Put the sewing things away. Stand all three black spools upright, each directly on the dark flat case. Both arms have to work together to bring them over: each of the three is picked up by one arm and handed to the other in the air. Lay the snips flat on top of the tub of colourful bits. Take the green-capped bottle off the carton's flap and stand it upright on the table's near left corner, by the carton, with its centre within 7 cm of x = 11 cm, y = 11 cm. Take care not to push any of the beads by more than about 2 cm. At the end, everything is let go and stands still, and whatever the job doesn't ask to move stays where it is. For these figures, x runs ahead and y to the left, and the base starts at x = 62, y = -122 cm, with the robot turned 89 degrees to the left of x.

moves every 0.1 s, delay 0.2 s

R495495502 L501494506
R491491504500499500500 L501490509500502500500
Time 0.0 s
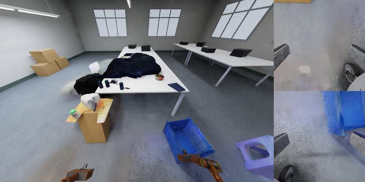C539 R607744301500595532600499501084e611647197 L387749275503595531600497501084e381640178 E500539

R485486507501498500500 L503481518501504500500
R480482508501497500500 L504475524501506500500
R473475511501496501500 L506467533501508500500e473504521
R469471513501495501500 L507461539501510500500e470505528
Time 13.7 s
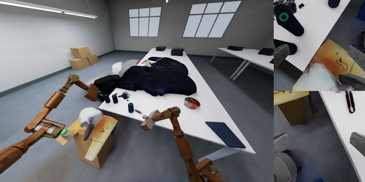C539 R515652338462587532563500577084e577641258 L416632388549586514526501404084e363605304 E500539

B517492506
B518492507
B518492507
B518492507
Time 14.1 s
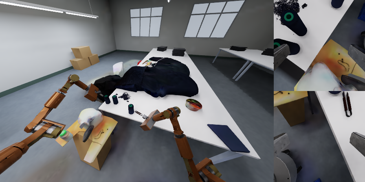C539 R510655334462587532564500577084e571644253 L412634385549586513525501403084e357607301 E500539

B518492507
B517492507
B517492507
B517492507
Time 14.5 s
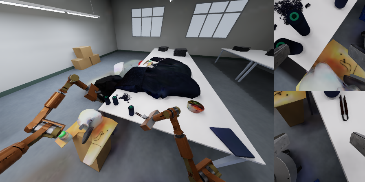C538 R513652339461587532562500578084e576641259 L414632387549586514527501404084e361605303 E500539

B517492507
B517492507
B517492506
B517492506
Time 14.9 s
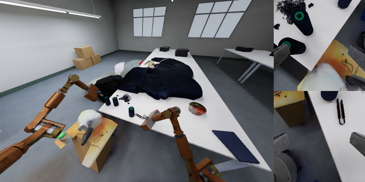C539 R514654339462587532563500577084e576643258 L415633388549586514526501404084e361606304 E500539

B518492507
B518492507
B518492507
B517492507
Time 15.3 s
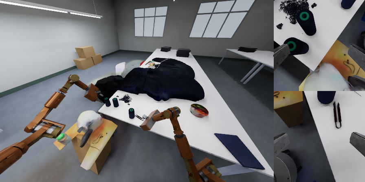C538 R513651338462587532563500577084e575640258 L414631388549586514526501404084e361604304 E500539

B517492507
B517492507
B517492507
B518492507
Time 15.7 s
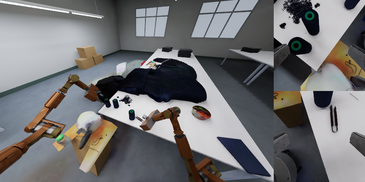C538 R510655334462587532564500577084e572644253 L411635384549586514526501403084e358608300 E500539

B518492507
B518492507
B517492507
B517492506
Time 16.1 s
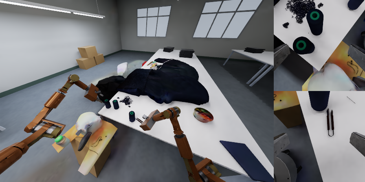C539 R512655335462587532564500577084e574644254 L414635385549586514526501403084e360608301 E500539

B517492506
B517492507
B518492507
B518492507
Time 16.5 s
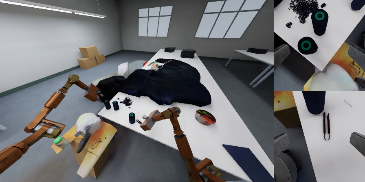C539 R512655338461587532563500578084e575644258 L413635387549586514527501404084e360608303 E500539

B518492507
B518492507
B513495505
B508497503
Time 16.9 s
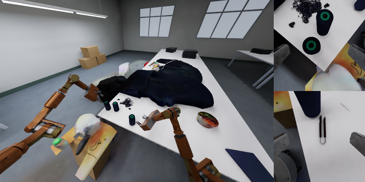C539 R514654336462587532564500577084e576643254 L416634386549586513525501403084e362607303 E500539

hold
hold
hold
E355627
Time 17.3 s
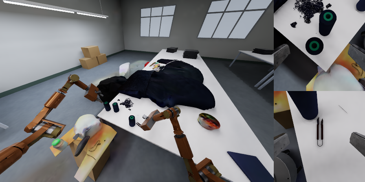C539 R514651333462587532564500577084e576640252 L416631384549586513525501403084e362604300 E497541

E355627
E399583
E469523
hold
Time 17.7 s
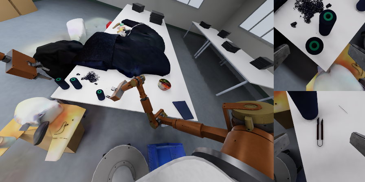C554 R481650334453587518534500594084e566639278 L371630348542586529557501418084e349603251 E477559

hold
hold
R499506501 L499508502
R498513501 L498516504
R497521501 L498525506
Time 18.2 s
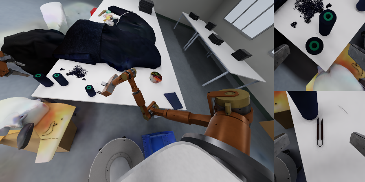C558 R474651327452587514526500596084e564640278 L364630332539586533563501423084e349603233 E471564

R496526501 L498531508
R497528501 L499527506
R497527501 L499520505
R498521501 L500510503
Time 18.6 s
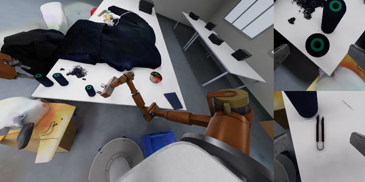C558 R472660327452587514527500596084e566641276 L362641334539586532563500423084e352605233 E471564

R499515501500500501500
R499508500
R500503499
hold
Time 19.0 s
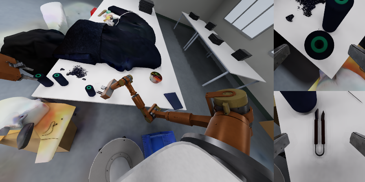C558 R471668328451586514527500596084e569642274 L362645335539586532563500423084e353606234 E471564

hold
R497505502500500500460
R493509503500500500460
R493511502500500500476
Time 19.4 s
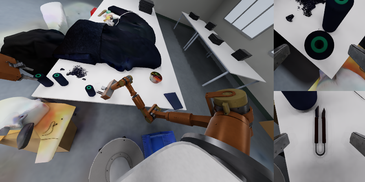C558 R471669328451586513527500596074e569642274 L362645335539586532563500423084e353606234 E471564

R494510502500500500492
R495509502
R495509501
R495508501
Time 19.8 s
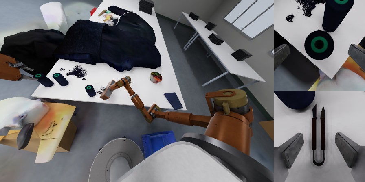C558 R469673329451586513527500596042e569642274 L362645335539586532563500423084e353606234 E471564

R495508501
R497505501500500500471
R499502500500500500471e502500504
R500500500500500500489
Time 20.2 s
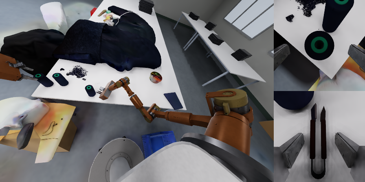C558 R467676330451586514527500596032e568642275 L362645335539586532563500423084e353606234 E471564

R500500500500500500492
R500500500500500500492
R501500500500500500492
R501492500
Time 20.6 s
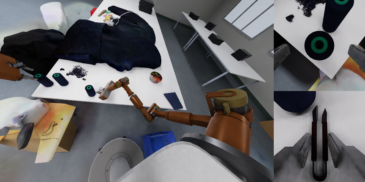C558 R466676329450586513527500596021e568642275 L362645335539586532563500423084e353606234 E471564

R500484500
R505474503500499500490
R510466506
R525470514501498500490
R538475521
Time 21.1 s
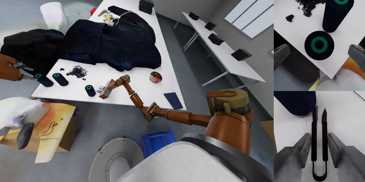C558 R468669329451587513526500597021e568641277 L362645335539586532563500423084e353606233 E471564

R550485528500498500490
R555492529
R560494532500498500490
R560494531500497500490
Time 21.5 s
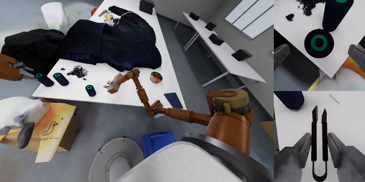C558 R482659337450586512523500597020e574642284 L362645335539586532563500423084e353606234 E471564

R560494531500497500490e535500518
R560494532500497500490e535498518
R559494531500497500490
R560493531500497499490
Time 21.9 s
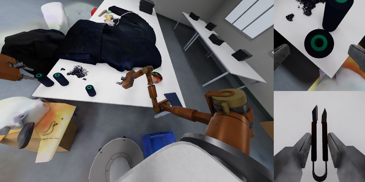C558 R510657352450586509518500598020e591643293 L362645335539586532563500423084e353606234 E471564

R560493531500497499490
R560493532500497500490
R560494531500497500490
R560493531500497500490
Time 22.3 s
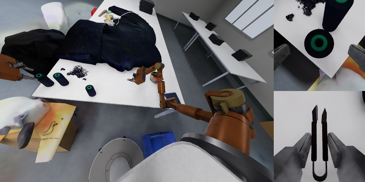C558 R535654365450586507513500599020e607640302 L362645335539586532563500423084e353606234 E471564

R559493531500497500490
R559493531500497500490e543481518
R560493531e543478518
R561493531501498500490
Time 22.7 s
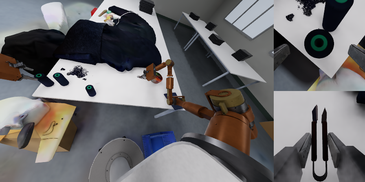C558 R560651378450586504508500600020e623634309 L362645335539586532563500423084e353606234 E471564

R560493531501497500490
R560492531
R556492530500499500490
R552493528500498500490
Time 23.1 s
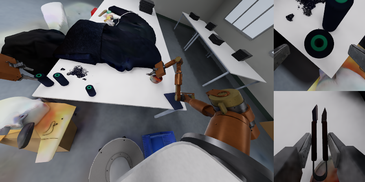C558 R586648391450586503504499600020e638625316 L362645335539586532563500423084e353606234 E471564

R543494523
R536494519
R525496513
R517497509
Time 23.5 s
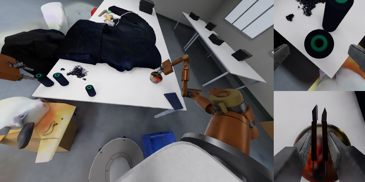C558 R607647401450587501502500600020e648615322 L362645335539586532563500423084e353606234 E471564

R508498504e508491503
R502498501e506495501
hold
hold
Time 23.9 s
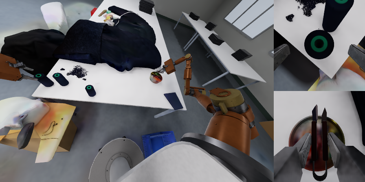C558 R612645404449586501501499600020e651611324 L362645335539586532563500423084e353606234 E471564

hold
R501509499 L502505502
R502518497 L505510504
R503527495 L505513503
R502534495 L504514502
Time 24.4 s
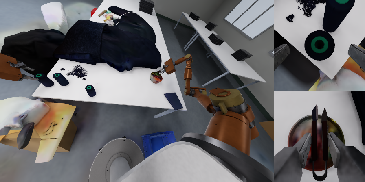C558 R613647404450586502502499600020e652612323 L363646336539586532563500423084e353607234 E471564

R501529496 L503515502
R501521498 L503514502
R501516499 L503514502
R500513500 L503514502
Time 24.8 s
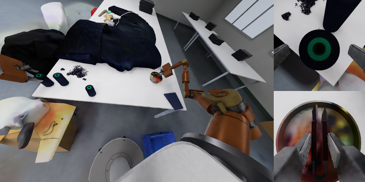C558 R613659403449586502502499600020e651615320 L365652337539586532563500423084e355608234 E471564

R500507500500499500522 L502508501499500500462
R500501500500499500522 L501501500499500500462
R500499500500500500509 L500500500500500500482
L500500500500500500491
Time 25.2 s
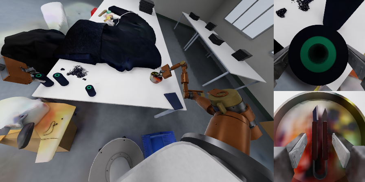C558 R614663403450586501501499600038e651616319 L365657338539586532563500423060e357610234 E471564

L500500500500500500491
L500500500500500500491
hold
hold
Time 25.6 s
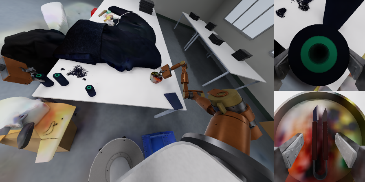C558 R614663402450586501501499600042e651616319 L365657338539586532563500423055e357610234 E471564

R500492500
R500484500500500501500
R495473497500500503500 L500492500
R491463495500501505500 L500484501
R479459488501501508500 L500473501
R468457481501501510500 L500464501
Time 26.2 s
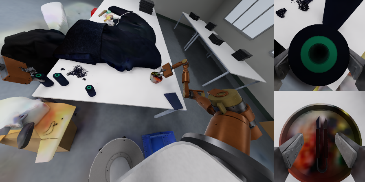C558 R612655401447585501501500600042e651616319 L366655338539587531563500422055e356609235 E471564

R458465472500501513500 L501452501
R452471466501501515500 L502444501
R451482458501501516540 L512442502
R453488454501501516540 L521444501
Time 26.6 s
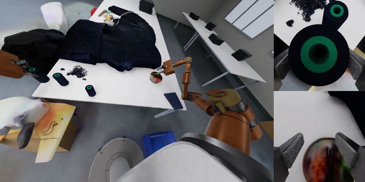C558 R597638393434575504504498600042e647621314 L367639338539587531563499422055e355604238 E471564

R455495449500502515522 L536457501
R457498447500502514500 L549469501
R458501446500501514500e476528441 L559486500
R458501447501501515500e474524438 L563497500
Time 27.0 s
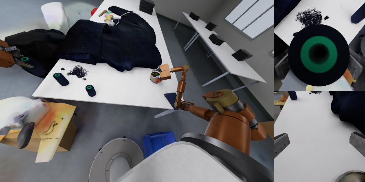C558 R577633373419558506506498600083e636635297 L377618338539586532564500423055e356600243 E471564

R459502446500502513500 L566502499
R458501446500502512500 L566503499
R454501450500501511500 L566504499
R451501453500501509500 L567503499
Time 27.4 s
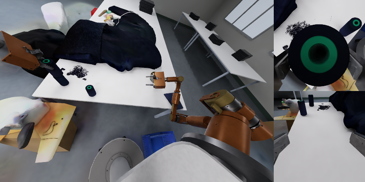C558 R561633353410543508508499600083e626644275 L400615337539586532564500423055e366603248 E471564

R448501465500500506500 L567503499
R446501476499500503500 L566503499
R453499489e478500489 L564503499
R459499498e485501499 L567502499
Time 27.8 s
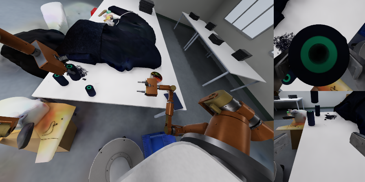C558 R541634334405530509509500600083e610647251 L428617337538587531564500423055e380608252 E471564

R472499502 L567502499
R480499501 L566503499
R490500501 L566503499
R497500500 L567502499
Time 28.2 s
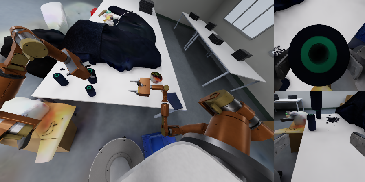C558 R523633332405530509510499600083e602647250 L459619336539587531563500423055e399609256 E471564

Re509500501 L563502499
Re510500502 L558502499e526488509
L547501499e516486509
L537500500
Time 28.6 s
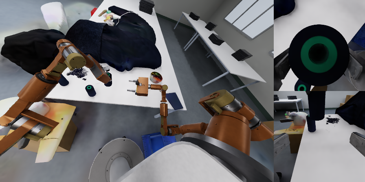C558 R521633333405529510510499600083e602647250 L486621335539587531563499423055e416607259 E471564

L527500500
L520500499
L509500500e495491506
L503499500e490493506
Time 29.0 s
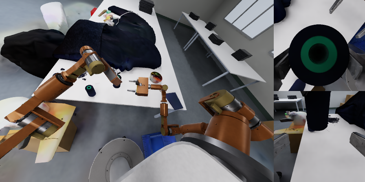C558 R521633333405529509510499600083e602647250 L500621335539587531563500422055e422603261 E471564

hold
hold
hold
hold
